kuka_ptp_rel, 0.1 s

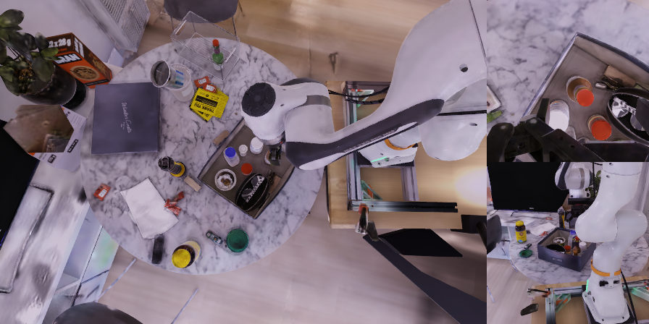R joints 3 -7 4 -145 3 124 8, 375 57 246, -27 0 -96, 5 100 -1, 88. Camera 487 251 996, 0 -18 -98, -100 -4 0

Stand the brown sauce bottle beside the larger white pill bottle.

END
